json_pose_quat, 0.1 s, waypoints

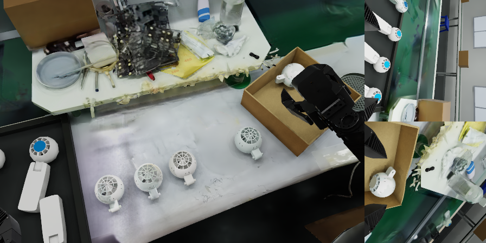R 333 -439 122, 73 -44 -52, -12 -83 54, 69. L 474 230 230, 95 -14 -27, -15 -99 -2, 94. Camera 173 49 730, 37 -32 -88, -65 -76 0
{"right": {"position": [0.333, -0.439, 0.122], "rotation": [0.283, 0.868, 0.062, 0.402], "gripper": 0.069}, "left": {"position": [0.474, 0.230, 0.230], "rotation": [0.038, 0.794, -0.065, 0.604], "gripper": 0.094}}

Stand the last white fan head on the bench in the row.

{"right": {"position": [0.333, -0.453, 0.119], "rotation": [0.286, 0.870, 0.064, 0.398]}}
